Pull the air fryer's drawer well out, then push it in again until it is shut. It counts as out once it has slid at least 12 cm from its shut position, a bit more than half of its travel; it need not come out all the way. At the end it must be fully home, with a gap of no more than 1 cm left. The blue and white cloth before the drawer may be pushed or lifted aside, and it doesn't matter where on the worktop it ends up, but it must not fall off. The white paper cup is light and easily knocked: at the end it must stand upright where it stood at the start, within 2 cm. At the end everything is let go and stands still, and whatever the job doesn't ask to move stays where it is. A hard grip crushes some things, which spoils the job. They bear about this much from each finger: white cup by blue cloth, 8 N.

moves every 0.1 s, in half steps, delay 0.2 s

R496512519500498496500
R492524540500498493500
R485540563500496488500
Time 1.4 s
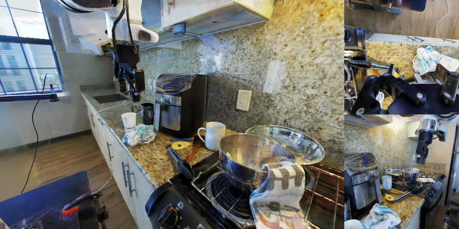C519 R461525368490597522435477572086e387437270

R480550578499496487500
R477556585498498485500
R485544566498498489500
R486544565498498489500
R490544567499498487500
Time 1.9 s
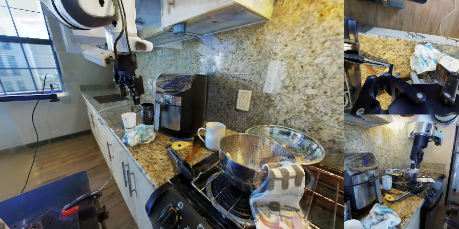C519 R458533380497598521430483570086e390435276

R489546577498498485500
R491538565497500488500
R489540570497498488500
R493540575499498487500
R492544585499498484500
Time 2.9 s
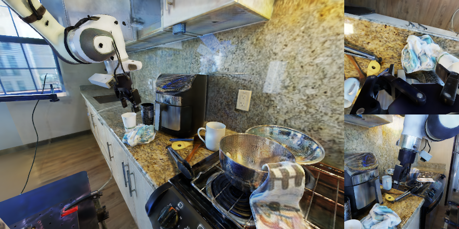C519 R452549403512597520425496566086e401433295

R508550551
R514548541
R516548537500502496500
R514546534
R512538530
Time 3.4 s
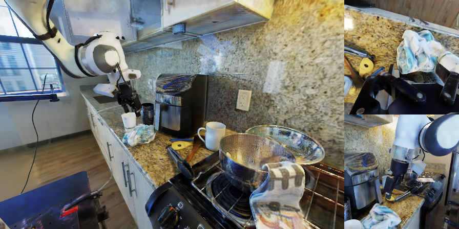C519 R452558411516597519424499565086e409434305

R511532526
R511524521
R511520517
R511518514
R512516511
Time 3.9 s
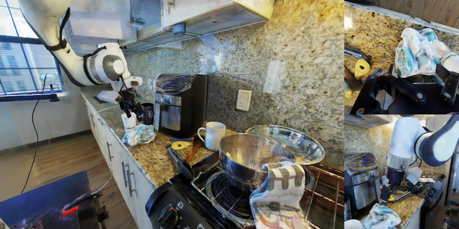C519 R452565414516597519424500565086e414436310

R512516511
R514512510
R512508509
R512502509
R511500507
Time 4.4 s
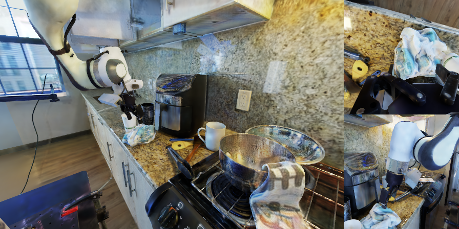C519 R452568415516597519424500565086e416437313

R513498506
R512498504
R509500504
R507500503
hold
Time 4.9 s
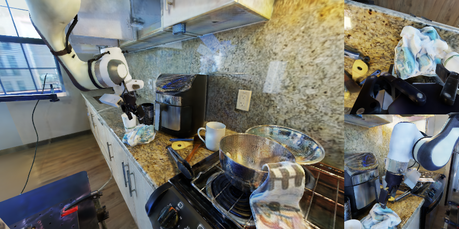C519 R454568416517597519425500566086e417437313

hold
hold
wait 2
R501518506
R505538511
R508564521
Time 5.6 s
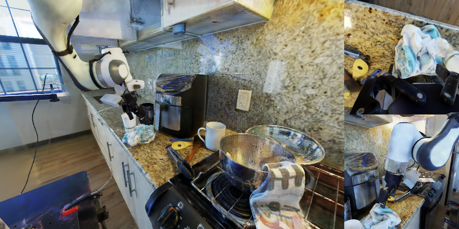C519 R454568416517597519425500566086e418438314

R514584529
R511574526
R510574527
R510566527
R508552524
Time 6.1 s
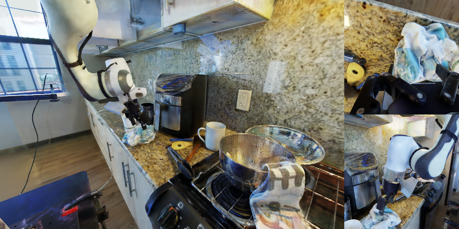C519 R456578418517597519425500566086e424442321

R507546519
R508540516
R507536512
R504536507
R502538503
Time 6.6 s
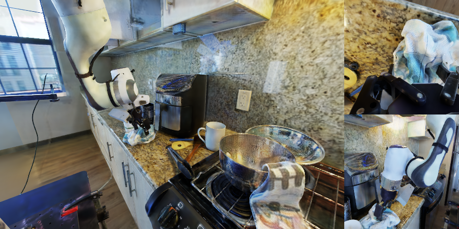C519 R458586422517597520425499566086e429446327

R503544501
R502548499
R503552498
R502556496
R501556494494500501460
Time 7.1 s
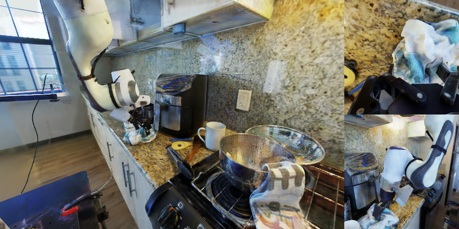C519 R459587424518596522425499566086e430448329

R499554491492500503460
R497552488492500503460
R500554481489500502460
R501556478489502502460
R501556478489502502460
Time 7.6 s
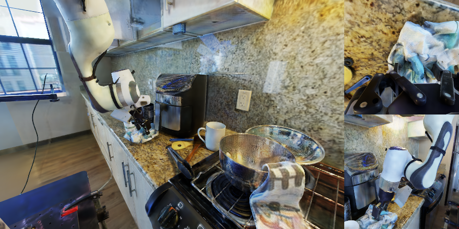C519 R459587425518595524424498565069e430448330

R501556478489502502460
R501556478489502505490
R501556478489502505490
R501556478489502505490
R500558477489502505490
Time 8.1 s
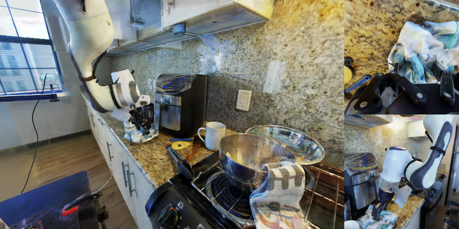C519 R459587426518595524424498565067e430448330

R500558477489502505490
R500558477489502505490
R500558477489502505490
R500558477489502505490
R500558477489502505490
R500558477489502505490
R500558477489502505490
R500558477489502505490
R501558476489502505490
R501558476489502505490
R500558474489502505490
R500558474489502505490
R500558474489502505490
R500560474489502505490
R500548477489502505490
R500536477489502505490
R499524479489502505490
R498510482489502505490
R498498482488502503460
R496486482488500503460
R491476482489500505460
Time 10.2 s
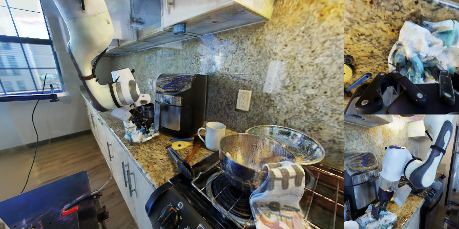C519 R460585426519595524425498566060e429448329

R487466480490498504460
R487458480490498504460
R488450477491498501460
R490458476493498500460
R491468475493498500490
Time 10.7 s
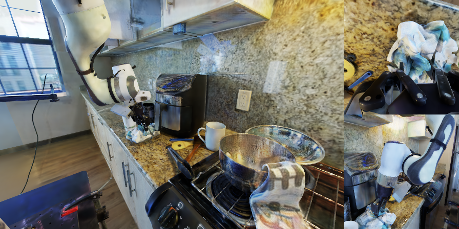C519 R459581426517596522425498566048e429446327

R493480474493498500490
R492488472493498500490
R492488472493498500490
R492488472493498500490
R494488475493498500490
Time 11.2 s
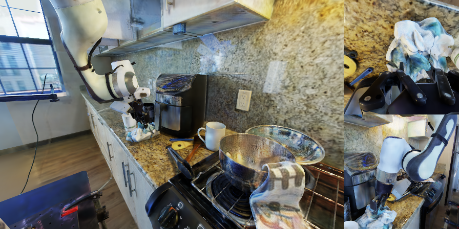C519 R459578426517596522425498566048e427444325

R496488482
R498492489
R500496496
hold
R502502503
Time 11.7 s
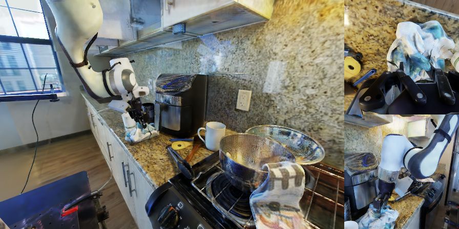C519 R458576423517597519425501566048e425443323

R502502503
R502502503
R500502504
R500502504
R500502504
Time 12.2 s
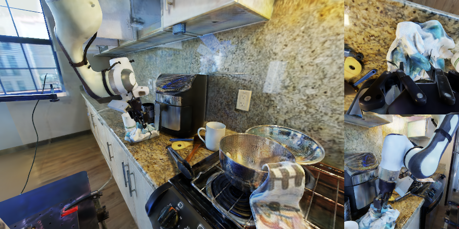C519 R458576423517597519425501566048e425443323

R500502504
R500502504
R500502504
R500502504
R500502504
R500502504
R500502504
R500502504
R500492500
R499482494
R496470486
R495458477
R494452471
R492448465
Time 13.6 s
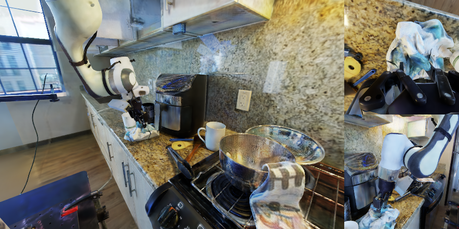C519 R458575423516597519425499566048e424442322

R494460464
R499470465
R503478467
R505486471
R501490476
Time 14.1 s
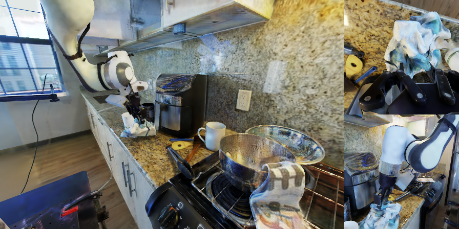C519 R457570422516597519425499566048e421440318

R500492481
R500492488
R499494494
hold
hold
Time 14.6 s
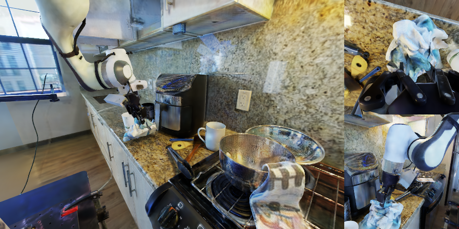C519 R457568419517597519425500566048e420439316

R499502503
R500504504
R500504504
R500504504
R500504504
R500504504
R500504504
R500504504
R500504504
R500504504
R500502504
R500502504
R500500504
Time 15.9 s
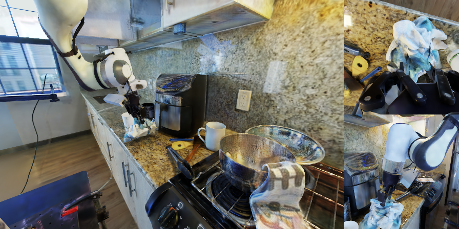C519 R457568418517597519425501566048e419438316

R500500504
R500500504
hold
hold
hold
hold
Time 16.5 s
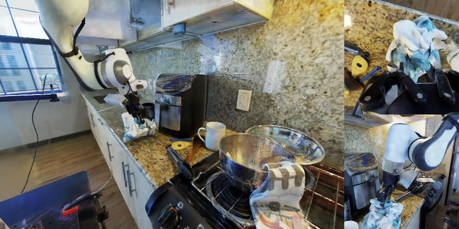C519 R457568419517597519425500566048e420438316

hold
R500476500
R500454500
R498416497
R499382491
R500358486
R500348481
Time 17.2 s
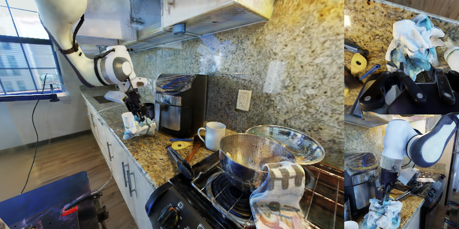C519 R457562421516597519425499566048e417437313

R500348477
R498352478
R496356482
R492358486
R478364507502498499490
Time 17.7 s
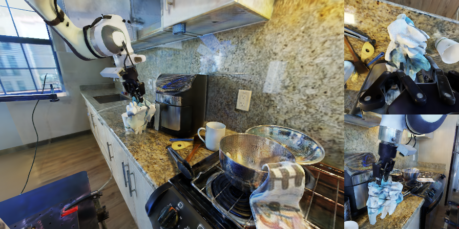C519 R457538421517597519425500566048e408434304

R466370528
R452402548
R445432563503498501490
R444456573
R464480555
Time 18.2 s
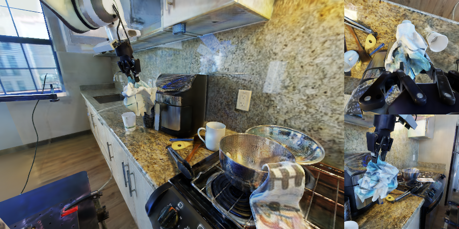C519 R452514424518596520423501564048e403433299

R470494561500502500490
R470502568
R461502578501502497490
R467502568
R463502570
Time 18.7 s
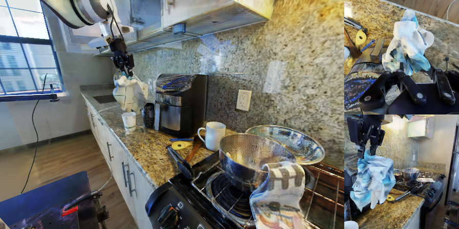C519 R443510435517596522422500562048e406434305

R464500574502504499490
R459500582
R467500568502502499490
R464502572
R464502574
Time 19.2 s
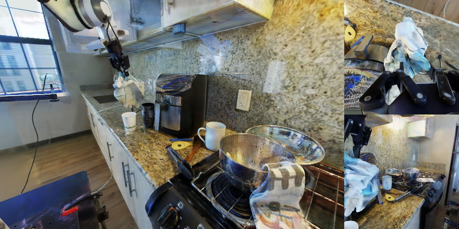C519 R433511449517596523421499561048e411437315

R456500584501502497490
R464502572
R462504575
R461504578502502499490
R455502587
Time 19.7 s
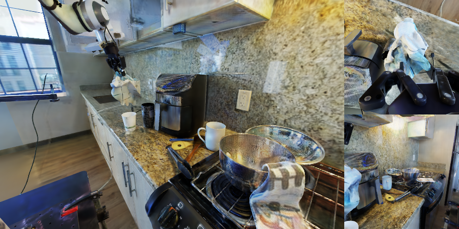C519 R425511460517596524420500560048e414442325

R463502573
R460504576503502498490
R460504579
R455502587
R463504573
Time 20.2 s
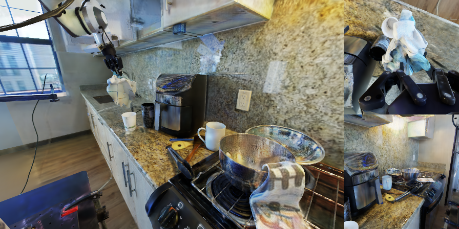C519 R418511471517595525419499559048e415448335

R461506578502504496490
R462508583
R456508591502502496490
R463508577
R463522580502502496490
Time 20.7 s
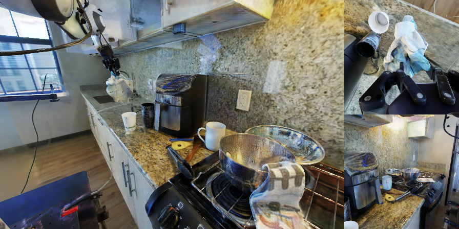C519 R409511484518595526418500558047e412459348

R465534581504502495490
R464540582506500494490
R468536569504500495490
R480526550e435632559
R484540543
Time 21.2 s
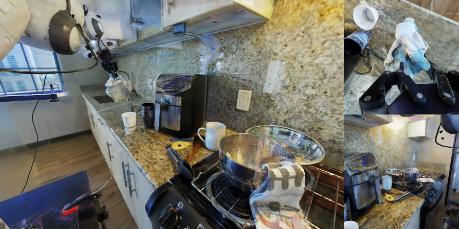C519 R402516495518595526419500558047e405475361

R488556541504498495490
R485572540502498496490
R486586535
R487592532504496495490
R489590528505496497490
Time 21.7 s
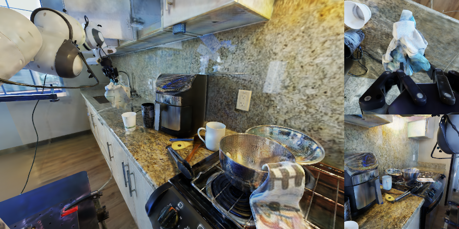C519 R400527500519595525419500559047e399490367

R491590524506496499490
R496592517508498497490e529448486
R503588505
R512586485
R515584472
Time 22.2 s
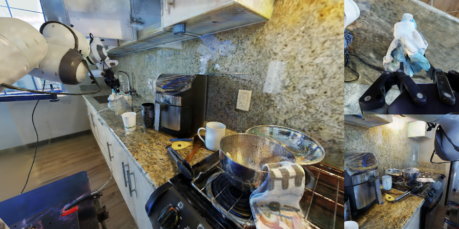C519 R399544505518594528418499557047e400494368

R514560470
R521554461
R525554456
R529558451
R531560448
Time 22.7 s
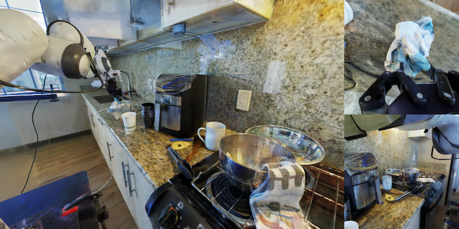C519 R401560504518594528418499557047e406489367

R525542454
R525536456
R520530460501502494490
R519528462501502494490
R517524466
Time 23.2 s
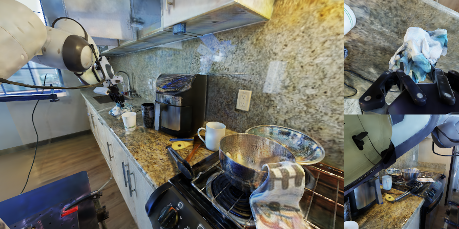C519 R405569499517595527418499557047e409485365

R514518470
R514514473504500495490
R512512474504500495490
R513512475
R511512476
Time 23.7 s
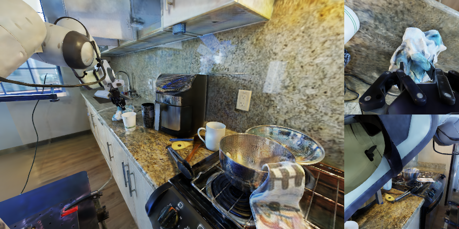C519 R407574496518595526418500557047e411483364

R511510476
R508506479
R506500482
R504496483
R503494486
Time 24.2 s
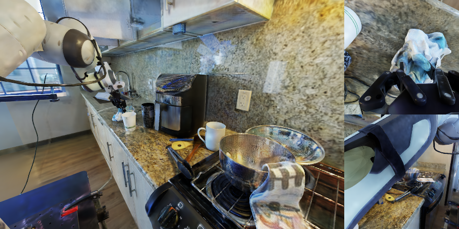C519 R409577495518595526418500557047e412482364

R503494486
R503496486
R503500482
R500508481
R498512482
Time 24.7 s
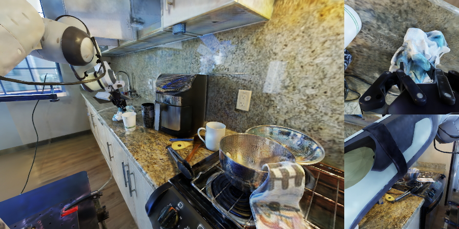C519 R409575495519594529418499557047e412480363

R497512488
R497510495
R497504502
R498502504
R497500507
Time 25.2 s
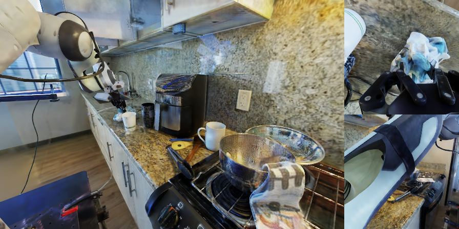C519 R409576492520594528418500557047e412478362

R497500507
R499500506
R499500506
R499500506
R499500506
R499500506
R500500504
R500502504
R502502503
R501504502
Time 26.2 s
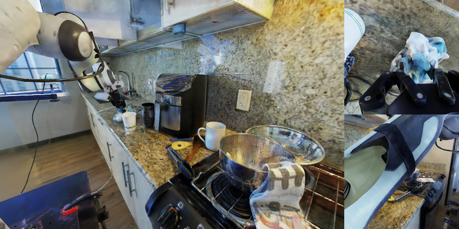C519 R409576492520594528418500557047e412478362

R501504502
R498504501
R498504501
R498504501
hold
hold
